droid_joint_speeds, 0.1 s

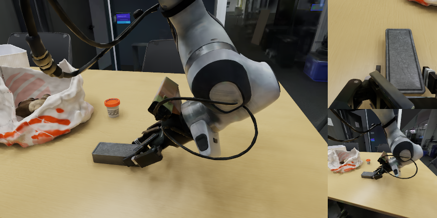R joints -21 32 3 -110 33 97 26, 462 1 22, -38 72 -57, 89 46 -1, 65. Camera 172 -317 352, 71 54 -45, 60 -80 -2

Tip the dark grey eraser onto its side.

[0.00, 0.00, 0.00, 0.00, 0.00, 0.00, 0.00, 0.72]
